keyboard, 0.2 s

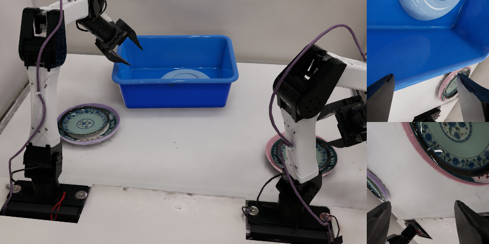R 362 749 949, -31 77 56, 31 64 -70, 59. L -160 709 1283, 55 76 36, 67 -65 35, 61. Camera 891, 0 60 80, 100 0 0

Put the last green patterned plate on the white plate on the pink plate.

L> x1
